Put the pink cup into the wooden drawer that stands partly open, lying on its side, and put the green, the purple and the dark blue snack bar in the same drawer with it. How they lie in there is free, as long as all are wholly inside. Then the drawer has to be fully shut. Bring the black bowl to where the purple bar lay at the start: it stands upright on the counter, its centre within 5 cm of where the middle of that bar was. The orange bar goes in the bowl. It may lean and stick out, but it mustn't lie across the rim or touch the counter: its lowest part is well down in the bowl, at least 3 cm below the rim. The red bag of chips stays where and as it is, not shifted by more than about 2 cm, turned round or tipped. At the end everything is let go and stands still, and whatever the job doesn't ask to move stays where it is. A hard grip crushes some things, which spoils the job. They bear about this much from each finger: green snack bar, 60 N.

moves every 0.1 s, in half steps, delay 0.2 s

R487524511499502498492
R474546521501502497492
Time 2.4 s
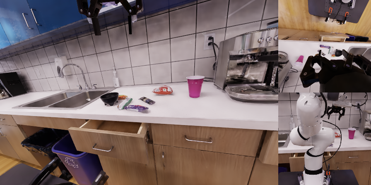C517 R485485322491597524402487515087e415415214

R453582540500506496482
R437606553502508493489
R427622559502510493478
R421628561502510493487
R423628561502510493476
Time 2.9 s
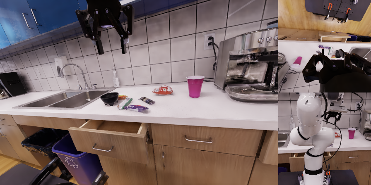C517 R478499329494597525402490517067e415414216

R423628561502510493485
R425628562502510493475
R425628562502510493483
R428630563500510494477
R431632564500512494487
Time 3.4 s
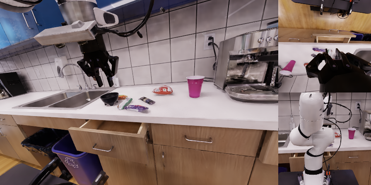C517 R464521339500596526402495521035e418410226

R434638562500512494473
R439642563498510494482
R448652559499508496483
R458658557497508497490
R477660552497506497500
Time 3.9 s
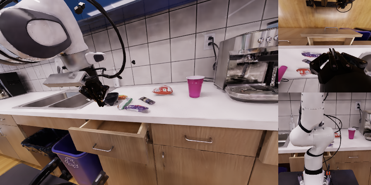C517 R450547350506596528403499526001e423406258

R493662548
R507646538
R515628533
R512600530
R508580527
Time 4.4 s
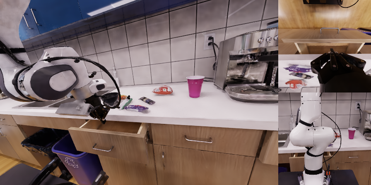C517 R447573355509596526404502527000e428415292

R502550523
R501526519
R500510515
R501500513
R500496511
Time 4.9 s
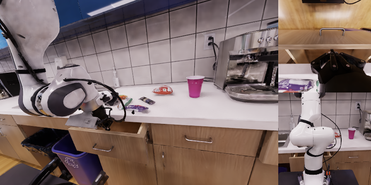C517 R448583357509596525404502528000e432424305

R499496509
R500498506
R501498504
hold
hold
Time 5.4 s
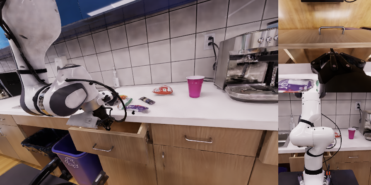C517 R448583358509596526404501528000e433425305

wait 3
R494498479
R485498456
R478498427493500503500
R471496404484500504500
R466494382475500508500
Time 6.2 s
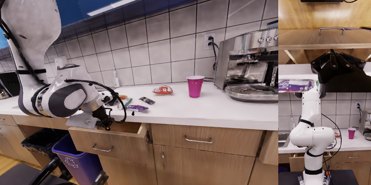C517 R447583356508596527404500529000e433424305

R459496357468500511500
R454494344461500511500
R452494336459500512500
R458492355465500509500
R463492375471500507500
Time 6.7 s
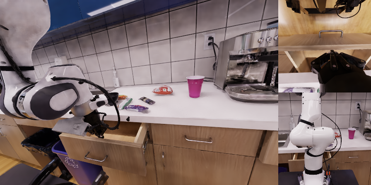C517 R442584339504599513404500528000e432420300

R474490411481500505500
R484490442486500503500
R488488464492502501500
R492490475494502500500
R493490477494502500500
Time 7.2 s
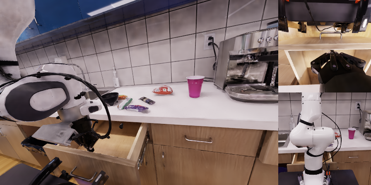C517 R438584326501600503404500528000e430417295

R493490477494500500500
R494492479
R495494481
R496496484
R500498489
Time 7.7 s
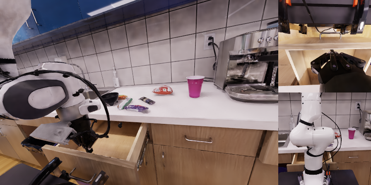C517 R437583325501600501404500528000e429416293

R503500497
R503502503
R504502505
R505502507
R505502507
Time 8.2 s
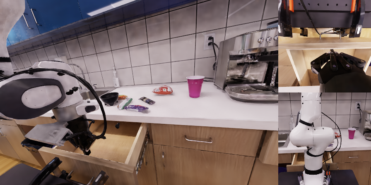C517 R437582323501600500404501529000e428415292

R502502506
R502502506
R502502506
R502502506
R502502506
R502502506
R502502506
R502502506
R502502506
R501502504
R501504502
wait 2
R504474509
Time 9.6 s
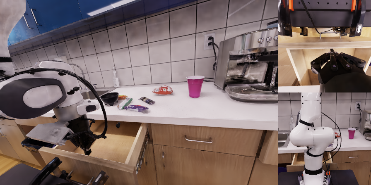C517 R437582323501600500404501529000e428415291

R507446517
R508402520
R507362523503496501500
R526354539503472501500
R548360552505450502500
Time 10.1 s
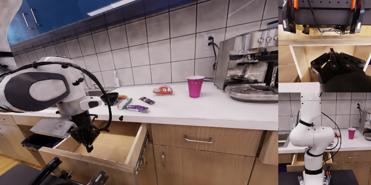C517 R440578326501600498404501528000e427412286

R575388565505432502500
R591416572503420501500
R597440578500414500500
R599454581497410499500
R598462586496410500500
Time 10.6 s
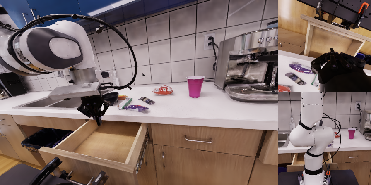C517 R454555339500600502401500487000e426406265

R600468590496410500500
R603472593495410498500
R606472594495410498500
R602478591495414498514
R600484585496418500511
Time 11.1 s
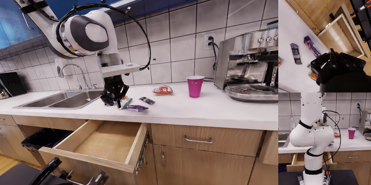C517 R472547353500600502421501439000e429408272

R580500565496438500540
R560516549496454500540
R531518531496474501540
R514514518496486501540
R502506510499494503540
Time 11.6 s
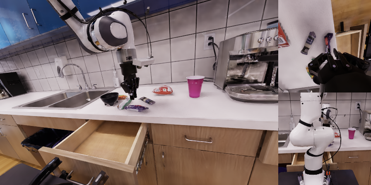C517 R487545366501600502454502411026e432412284

R498498507499498503531
R497496503499498503522
R497496503499500503513
R499496503
hold
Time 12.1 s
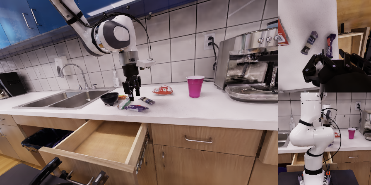C517 R488547367500600500458500409068e433413287

hold
hold
hold
hold
R497530499500510500500
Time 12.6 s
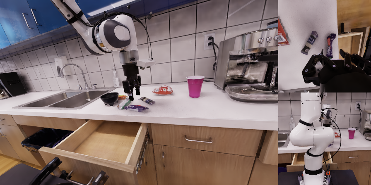C517 R488546367500600500458500409070e433414288

R494560496500518500500
R495582498501518497500
R499594498500514496500
R502584499500510496500
R503566501502508495500
R505538502502506495500
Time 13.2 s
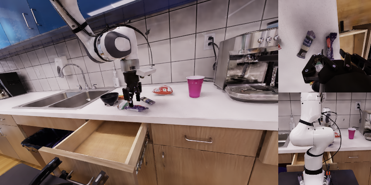C517 R487557367498600499453498412070e434417293

R506516504503504497500
R507502506503504497460
R507498508505504496460
R507498506505504496460
R504498505503502497460
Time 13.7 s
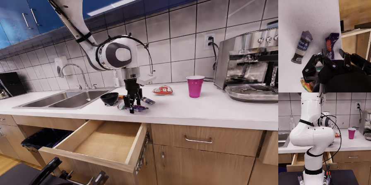C517 R487563366498600499452498412063e435420298

R503500501503502497460
R499502498501502497460
R499504496501502497462
R499504496500502500462
R498504494500502500462
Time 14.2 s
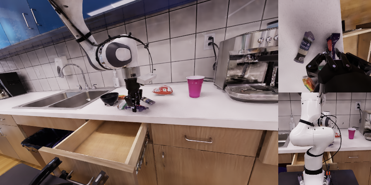C517 R488563368500600501451500413038e435420297

R498504494
R498504494
R498504494
R498504494
R498504494
R498504494
R498504494
R498504494
R498504494
R498504494
R498504494
R498504494
R495474493
R493444494
R466408485500518500490
R437376476498532501490
R394388460498554501490
R357412449498570501490
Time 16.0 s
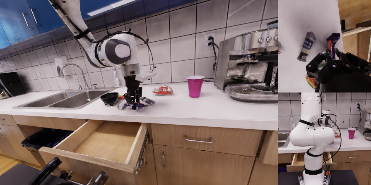C517 R487558369500600501446501416038e434418294

R335450436496582501490
R330474429497586503490
R335488430497590503490
R339490435500590500490
R341492440501590497490
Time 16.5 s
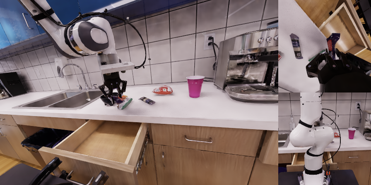C517 R462547363500600500413500451038e427409278

R342492442501590497490
R352516447502586499490
R362538449502582499490
R405582460502560499490
R439618470500538500490
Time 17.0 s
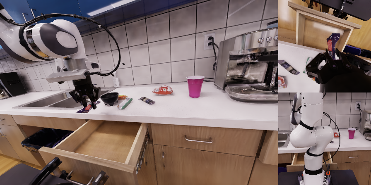C517 R429549353500600500401500512038e422407270

R474640482498520501490
R493652492497512499490
R499648498495504498490
R500642504
R502634510
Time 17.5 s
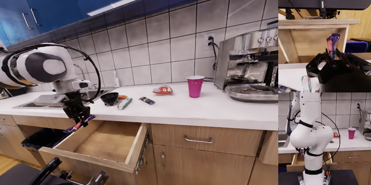C517 R421568349500600502405499530038e419411283

R505630513
R509614512
R508600510
R506580510
R506564510
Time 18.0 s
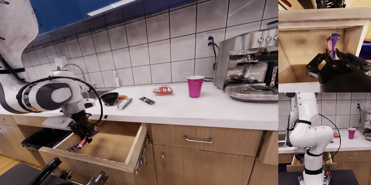C517 R421590348500600500405500531038e418424306

R506542510
R506524509
R505512507
R507504506
R506502504
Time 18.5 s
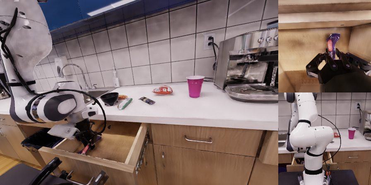C517 R421600349500600500405500531038e419433315

R508502503
R507502502
R504502500
hold
hold
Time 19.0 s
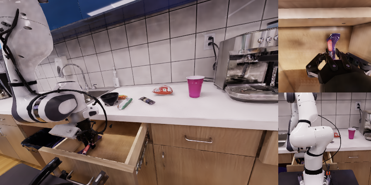C517 R421600350500600500404500529038e419433315

hold
hold
hold
R499500498500502500514
R499500498500502500513
R499500498500500500513
